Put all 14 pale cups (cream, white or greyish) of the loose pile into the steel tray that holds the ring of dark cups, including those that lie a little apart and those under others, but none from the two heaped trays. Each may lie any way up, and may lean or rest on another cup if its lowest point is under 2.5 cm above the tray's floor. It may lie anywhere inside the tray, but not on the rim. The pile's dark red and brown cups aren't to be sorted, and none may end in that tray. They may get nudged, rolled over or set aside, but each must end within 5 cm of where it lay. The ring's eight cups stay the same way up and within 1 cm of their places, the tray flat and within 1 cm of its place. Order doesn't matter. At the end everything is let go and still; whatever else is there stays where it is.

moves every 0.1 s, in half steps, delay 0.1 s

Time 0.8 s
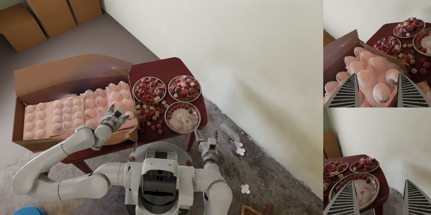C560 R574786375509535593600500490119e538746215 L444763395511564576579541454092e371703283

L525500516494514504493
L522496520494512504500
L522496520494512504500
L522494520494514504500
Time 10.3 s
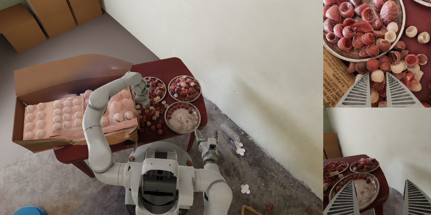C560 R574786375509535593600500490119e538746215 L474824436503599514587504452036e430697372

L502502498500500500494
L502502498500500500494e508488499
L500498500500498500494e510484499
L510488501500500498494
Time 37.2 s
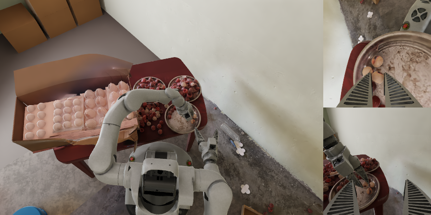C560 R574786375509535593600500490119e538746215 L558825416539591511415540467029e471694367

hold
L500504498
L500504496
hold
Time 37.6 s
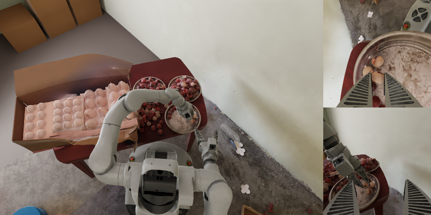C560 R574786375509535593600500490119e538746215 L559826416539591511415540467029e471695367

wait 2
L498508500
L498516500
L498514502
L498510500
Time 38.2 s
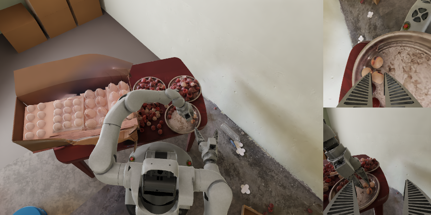C560 R574786375509535593600500490119e538746215 L559828416539591511415540466029e471696367

L498504500502500500514
L496502502502500500508
L490488505
L488476507
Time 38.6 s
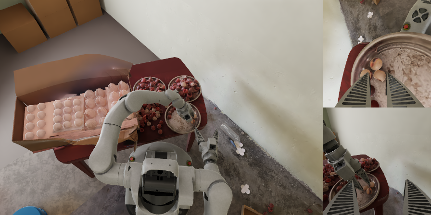C560 R574786375509535593600500490119e538746215 L559828415539591511415541466038e471695367

L478460502498494506500
L470450496497486510500
L449448494493480519500
L433452493492474525500
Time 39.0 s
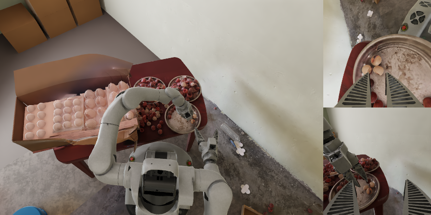C560 R574786375509535593600500490119e538746215 L554820415534593511416536460037e469688366

L429452493492472525500
L431452491492474525500
L431452489490474527500
L431452487490474525500
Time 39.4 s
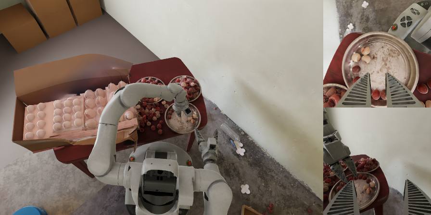C560 R574786375509535593600500490119e538746215 L541811413516598510420519443037e470679364

L460470495495484514500
L486488499498494506500
L495498492
L495498490
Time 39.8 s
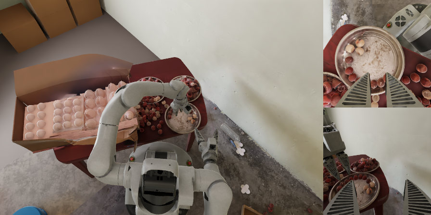C560 R574786375509535593600500490119e538746215 L535807413507599509425511435037e471675361

L495498490
L493498490
L496500494
hold
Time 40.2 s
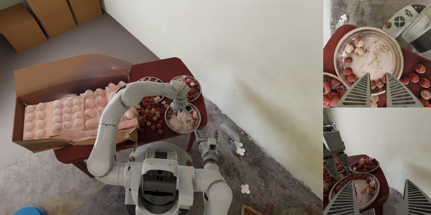C560 R574786375509535593600500490119e538746215 L534806412506599508425510435037e471675361

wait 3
L476510504502500502500e490496503
L415534511503500508500e469492510
L347558516505500514500e441490517
L309570498503502516500e423486520
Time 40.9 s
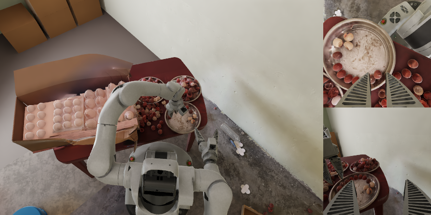C560 R574786375509535593600500490119e538746215 L521812412501600508425506434037e467674363

L307570471499500514500e417486516
L342556456497498508500e425488510
L405532465e448492504
L467510488e476494500
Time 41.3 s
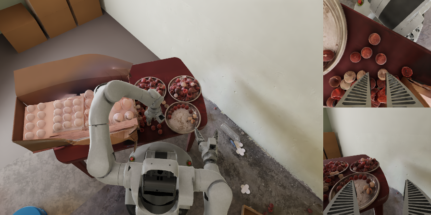C560 R574786375509535593600500490119e538746215 L485825404491599505425497434037e453672365

L496502506
L503500512
L503502512
L503502512
L503502512
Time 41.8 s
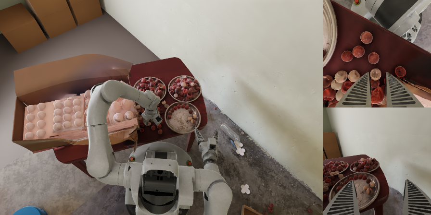C560 R574786375509535593600500490119e538746215 L483826403491599505425497434037e451671365

L503500508
L502500504
hold
hold
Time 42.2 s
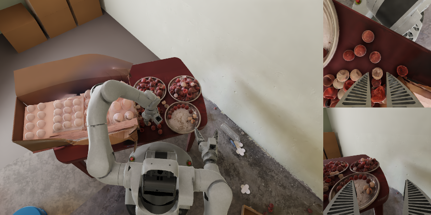C560 R574786375509535593600500490119e538746215 L483826404492599506425498434037e451671365

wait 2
L500500500500492500505
L498500500502482500505
L502500498502476498500
L502502494500476498500
L502512494500484498500
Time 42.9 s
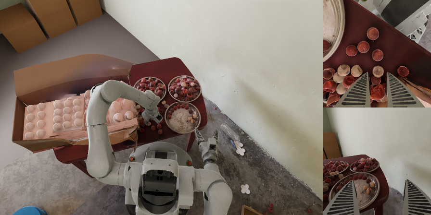C560 R574786375509535593600500490119e538746215 L482825405491599507433499425041e450672366

L502520496
L502522494
L502522494
L500522496
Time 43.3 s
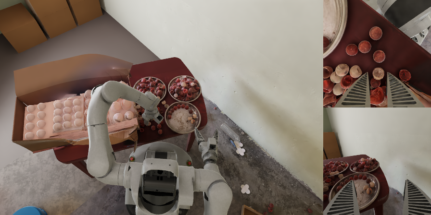C560 R574786375509535593600500490119e538746215 L483828405492599507437500422041e450674367

L498520496
L498516496
L500512498
L500506498498502500495
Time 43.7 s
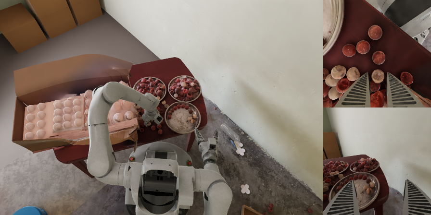C560 R574786375509535593600500490119e538746215 L482832405492599507437500422041e451676367

L500504498498502500495
L500502494498500500494
L499502492498500502494
L499500490498500502494
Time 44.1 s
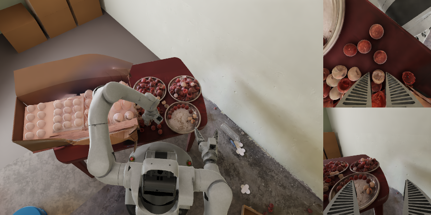C560 R574786375509535593600500490119e538746215 L483832406492599507437501423033e451677368

L499500490498500500494
L499488490498498500494
L501478490498500500495
L509464489498494496495
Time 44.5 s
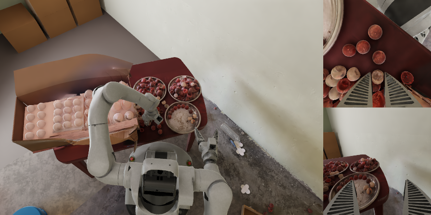C560 R574786375509535593600500490119e538746215 L482831405492599507436500423029e450676367

L515456485497490492507
L533450491497482484500
L556448498496474476500
L567450505496470472500
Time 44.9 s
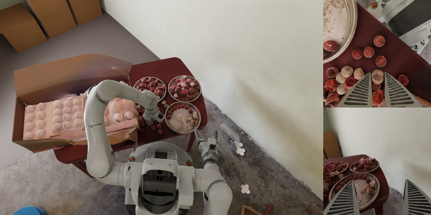C560 R574786375509535593600500490119e538746215 L488823403500600505444504417029e445671365

L565452505496472472500
L565452505498472472500
L565452505498472472500
L536472503499484484500
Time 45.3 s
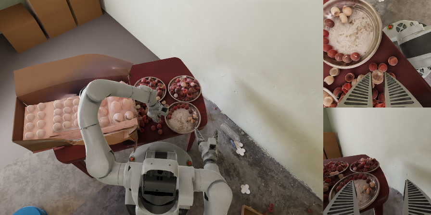C560 R574786375509535593600500490119e538746215 L502813404519598504463511408029e437669364

L510490501500494494500
L504498498
L504498498
L504498496
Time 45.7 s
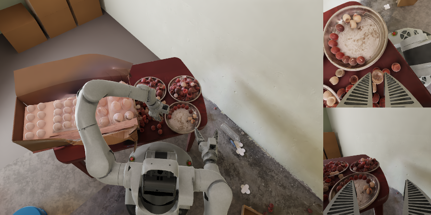C560 R574786375509535593600500490119e538746215 L504811404524597505468513406029e434669364

L506498496
L504498500
hold
hold
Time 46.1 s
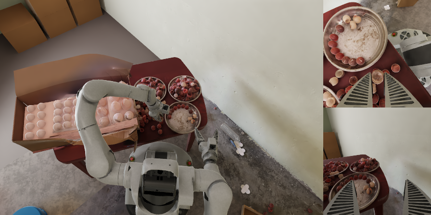C560 R574786375509535593600500490119e538746215 L505811404524597505469512406029e434669364

hold
L504502506e510502503
L517512517500500504500e531512510
L536526529502500506500e556526518
L556538530501500508500e578540520
L578546524498502506500e596550519
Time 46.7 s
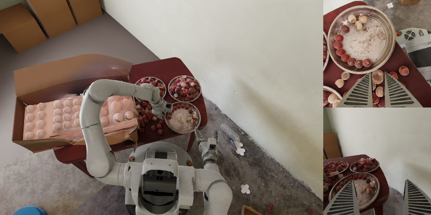C560 R574786375509535593600500490119e538746215 L511813410522597508469515406029e442672366

L599552509498502504500e607560512
L620552491e611566504
L628550474494504500500e608570494
L625548456492502499500e599566484
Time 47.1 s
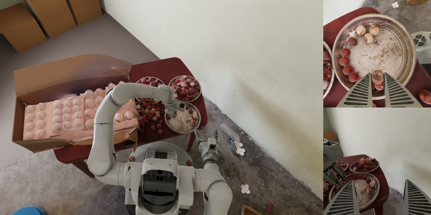C560 R574786375509535593600500490119e538746215 L533821415521597509469516406029e461683367

L612540447494502496500e583556480
L588530447492502497500e561544479
L553518462494502498500e537528487
L518512477e515512493
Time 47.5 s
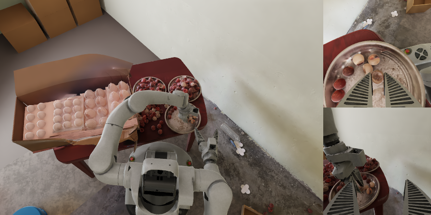C560 R574786375509535593600500490119e538746215 L554826408524597506469514406029e476692364

L501506486
L495504490
L495504490
L495504490
L493504490
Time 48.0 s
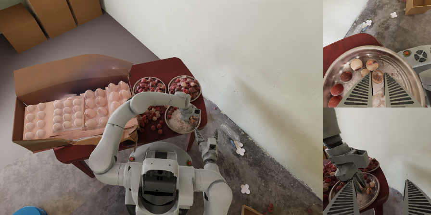C560 R574786375509535593600500490119e538746215 L556827407525597506469514406029e478694364

L494504494
L496502496
hold
hold
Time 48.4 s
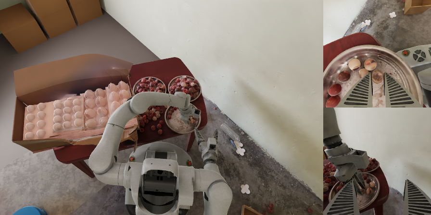C560 R574786375509535593600500490119e538746215 L555827406524597505469512406029e478694364

hold
L500508500
L500516500
L502512500
L502506502
L502502504500500500514
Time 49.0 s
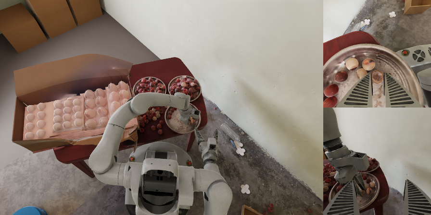C560 R574786375509535593600500490119e538746215 L555830406524597504469512406029e478695364

L502500504500500500508
L500488502e485498507
L498476500e479490510
L486468503502502502500
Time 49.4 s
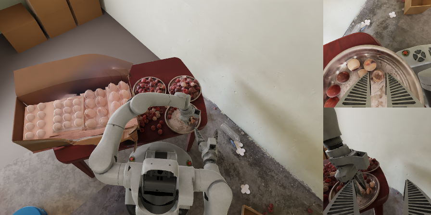C560 R574786375509535593600500490119e538746215 L555828406524597504469512406037e477695364

L481456511504508504500
L463440537507516508500
L446432558509524513500
L439428569511528513500
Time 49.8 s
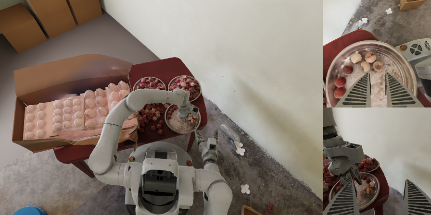C560 R574786375509535593600500490119e538746215 L548820409519598504460512409037e474688364

L443428569513528513500
L439430569513526513500
L441430567511526513500
L467454543506516506500
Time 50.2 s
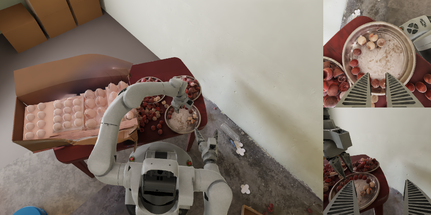C560 R574786375509535593600500490119e538746215 L533806423509599510439513422037e472680363

L493480519
L498494506
L500496504
L500496504
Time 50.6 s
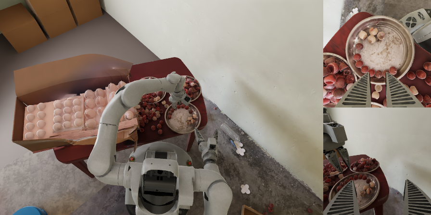C560 R574786375509535593600500490119e538746215 L532803425509599510438514423037e471678363

L500496504
L500496502
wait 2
L493512513e500512504
L475542540e497542514
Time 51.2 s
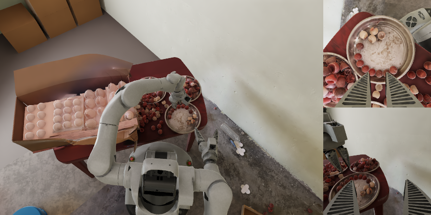C560 R574786375509535593600500490119e538746215 L532803427509599511437515423037e470681364

L449582564500498498500e494576527
L427610566e488594527
L422608556498500500500e488592523
L446578534e493566513
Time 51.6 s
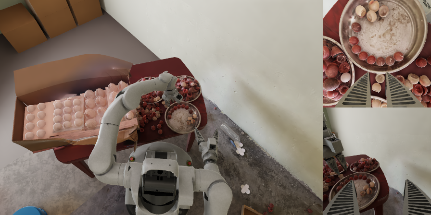C560 R574786375509535593600500490119e538746215 L518821440509599512437514423037e469692367

L477540508e496530504
L498512498
L504502500
L506500502
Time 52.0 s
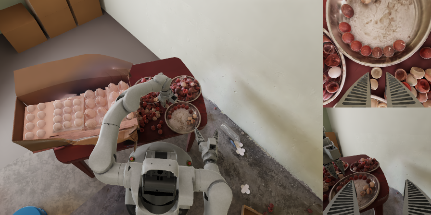C560 R574786375509535593600500490119e538746215 L514826441508599510437513423037e468699369

L506500502
L506500500
L504502502
L504500504
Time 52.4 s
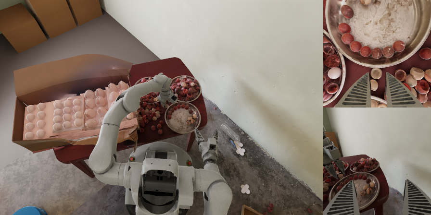C560 R574786375509535593600500490119e538746215 L515826441509599510437513423037e468699369

hold
hold
hold
hold
